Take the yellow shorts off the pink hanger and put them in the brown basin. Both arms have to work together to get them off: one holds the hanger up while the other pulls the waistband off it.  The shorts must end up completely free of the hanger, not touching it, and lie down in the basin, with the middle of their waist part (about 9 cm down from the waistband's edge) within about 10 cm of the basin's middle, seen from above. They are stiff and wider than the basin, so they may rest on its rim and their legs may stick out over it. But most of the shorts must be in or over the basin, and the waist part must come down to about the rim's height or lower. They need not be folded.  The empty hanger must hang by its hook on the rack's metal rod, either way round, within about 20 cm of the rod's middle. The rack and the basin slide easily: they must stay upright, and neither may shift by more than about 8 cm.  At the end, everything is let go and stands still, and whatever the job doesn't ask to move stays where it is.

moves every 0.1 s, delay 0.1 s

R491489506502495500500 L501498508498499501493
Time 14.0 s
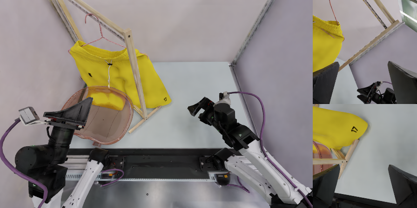C559 R547666341476548584576564485086 L441599320525467591548423459087

R482479513505491501500 L502496516496499503493
R473468519507486501500 L502494523494498504495
R477464518509488502500 L502492518496499504500
R475453521513487503500 L498488516497497504493
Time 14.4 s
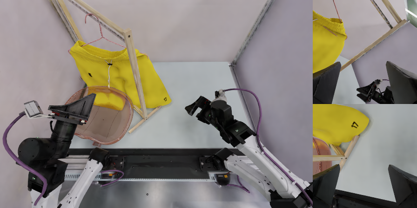C559 R543667343471552581577562488086 L443600325526473593549421463081

R473450521515485504500 L493484514499495504493
R471445524517484504500 L492480516499495504494
R468442528519482504500 L493483522497496505493
R467444528519481503500 L498487523496501504493
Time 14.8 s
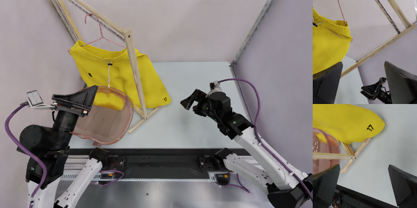C559 R536659349461546579577564501086 L440598332518479596555421472074

R469448526518482503500 L513489515496510503495
R469447526520482503500 L519488513496513503494
R469443526522481504500 L510485515497508503494
R472446524521483503500 L504483513498505503495
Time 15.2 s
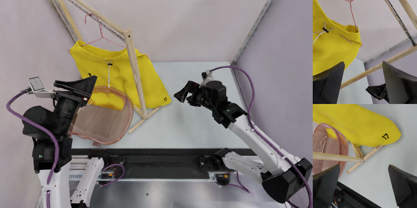C559 R528652356448540575575563518086 L439599341518488598557420479065

R472447526522482503500 L500486517498503503494
R471448526523481502500 L495488520497501503494
R476452522521484502500 L496487515499501503500
R475452524523482502500 L493487518498501503494
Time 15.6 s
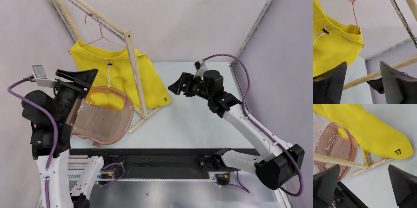C559 R520644364437531571570561536086 L439598349520495598557419484058

R474452524525481502500 L491488519498501503494
R480456520523485503500 L493486512500501503500
R479458522524484502500 L491488515500501503494
R478458522526483502500 L490490516499502503495
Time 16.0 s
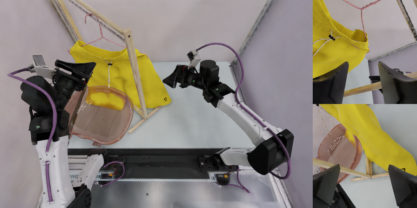C559 R513638371427523564564556553086 L435599357518502598557418491052

R476454528529480502500 L485488520499501503492
R475457530531480502500 L482489524498501503495
R478462527532479502500 L482492524498502502491
R479464524533479501500 L481492521498502502494
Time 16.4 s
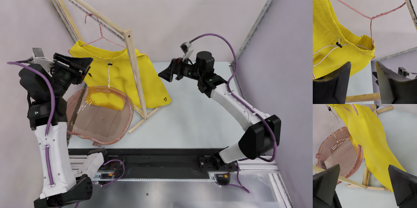C559 R506633380417513554554546571086 L429601366517509598556418498044

R483466521532480502500 L481491518499502502492
R486469518530483502500 L485488512501502502495
R490472513527485502500 L488485508502503502500
R494474507522490502500 L494485502503503503500
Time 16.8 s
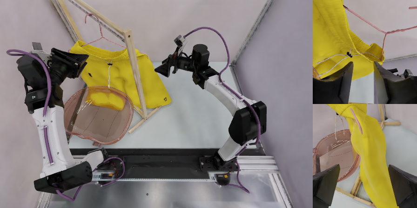C559 R501631388409503541540531586086 L422604375516516597554416505036

R495475506520491502500 L495485501503503503495
R497477505518493502500 L496486500504503503495
R497478508517493501500 L495485501504502503500
R498482509516495501500 L494486502503502503500
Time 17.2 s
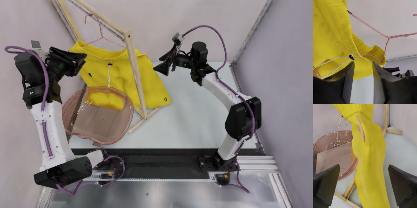C559 R499629389406499533532521592086 L420605377516518597554416507031

R499484508515495501500 L494485502504502503500
R499484507514495501500 L495485501504502503500
R499484507514495501500 L495486501504502503500
R500483506513496502500 L497484500504502503500
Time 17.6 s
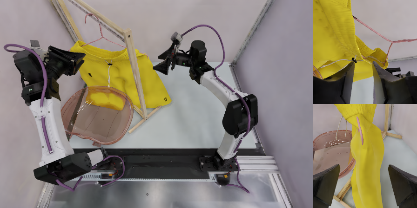C559 R498629391404497529528514595086 L417606379516520597553415509031

R501484504511498502500 L498483498505502504500
R501484503509499502500 L500483496505502504500
R502484503508499501500 L501483495505502504500
R502485503508499501500 L501483495505502504500
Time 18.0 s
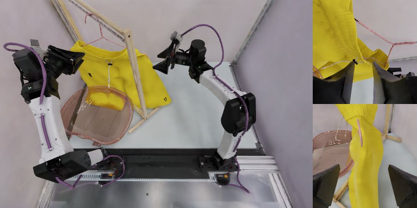C559 R497629392404496526526511596086 L416606380517520596553415509031

R502485503507499501500 L501483495505502504500
R502488502506500501500 L501485496505501503500
R501493501504500501500 L501491497503501502500
R500497501 L501496498
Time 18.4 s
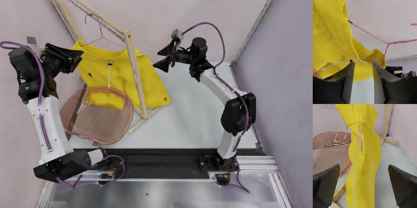C559 R498625393403494525525506597086 L416603379517518597555416506031

L500496499
L500496499
L500497499
L500498499
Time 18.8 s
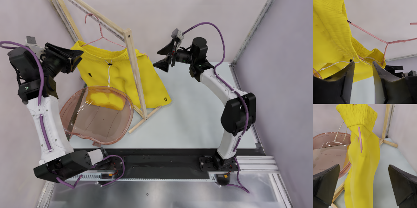C559 R498625393403493525525504597086 L417603379518517597555417505031

hold
hold
hold
hold
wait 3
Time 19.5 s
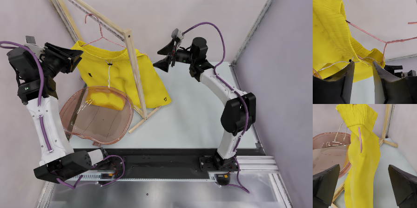C559 R497625393403493525525504597086 L417602379518517597555417504031

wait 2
L500502501
R493501500 L500502507497497492500
R487501500 L501502512494495485500
R481501501499498500500 L501502517492492478500
R477502501 L501503521490491474500
